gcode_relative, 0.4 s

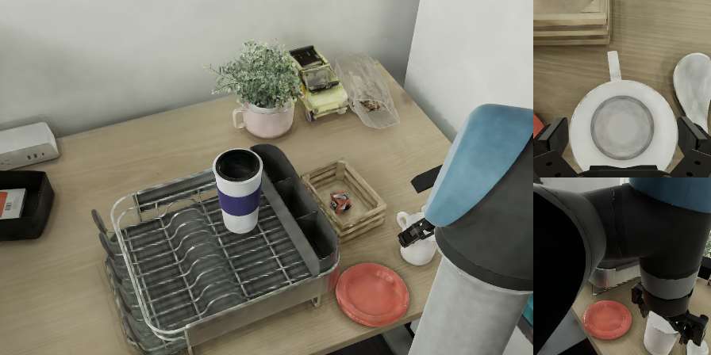R 471 -207 66, 37 3 -93, 9 -100 1, 85. Camera -48 353 972, 63 -28 -73, -40 -92 0

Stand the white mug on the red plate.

G91 G1 X0.7 Y-0.3 Z0.0 A0.0 B0.0 C0.0 S44.6
